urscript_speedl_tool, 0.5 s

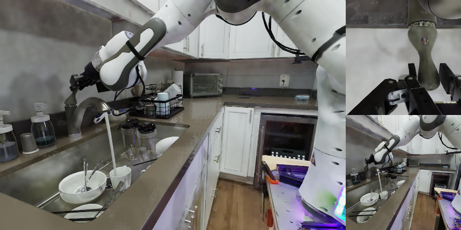R -404 58 757, -79 51 33, -38 1 -92, 35. Camera 278, 0 23 97, 100 0 0

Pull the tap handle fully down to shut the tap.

speedl(in_tool([-0.002, -0.001, 0.001, 0.03, 0.38, 0.03]), a=5)
rq_move(151)
